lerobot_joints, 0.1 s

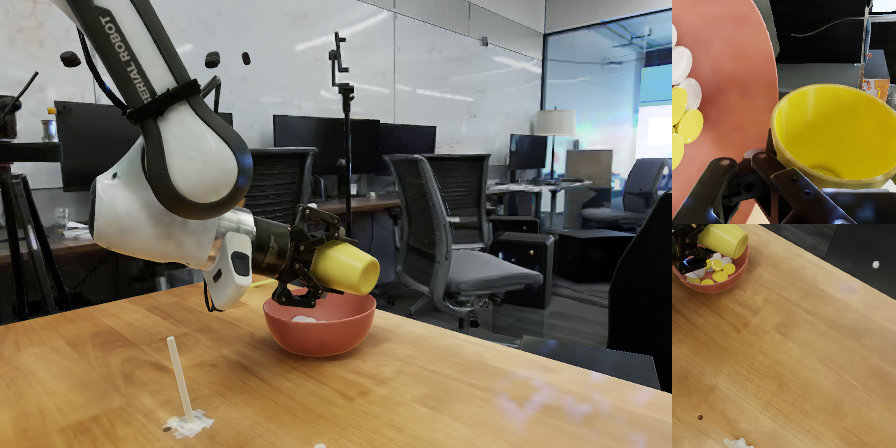R joints 33 36 -14 -118 -142 134 -99, 692 144 120, 93 -16 -33, 32 -8 94, 73. Camera 253 -354 280, 64 76 -14, 76 -65 -2
{"j1.pos": 32.7, "j2.pos": 36.3, "j3.pos": -14.3, "j4.pos": -118.1, "j5.pos": -141.6, "j6.pos": 134.5, "j7.pos": -98.6, "grip.pos": 82}

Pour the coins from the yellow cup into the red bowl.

{"j1.pos": 27.1, "j2.pos": 33.5, "j3.pos": -9.1, "j4.pos": -120.9, "j5.pos": -142.6, "j6.pos": 131.1, "j7.pos": -70.3, "grip.pos": 38}
